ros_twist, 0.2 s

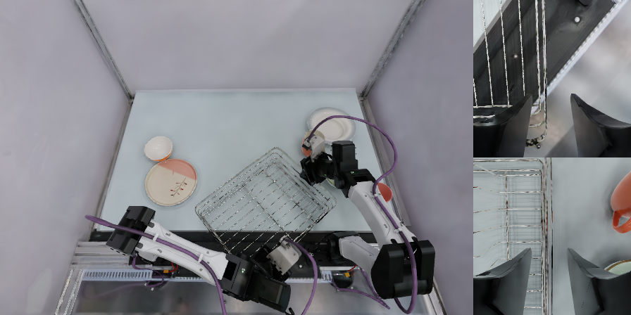R 268 -216 125, 58 49 -66, 64 -77 0, 42. L -68 -63 127, 39 -49 -78, -77 -64 2, 46. Camera -176 11 955, 52 2 -86, 1 -100 -2

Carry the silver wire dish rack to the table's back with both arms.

right_twist: {linear: {x: 0.000, y: 0.000, z: -0.025}, angular: {x: 0.00, y: 0.00, z: 0.00}}
right_gripper: {position: 0.043}
left_twist: {linear: {x: 0.002, y: 0.000, z: -0.022}, angular: {x: 0.00, y: 0.00, z: 0.00}}
left_gripper: {position: 0.046}
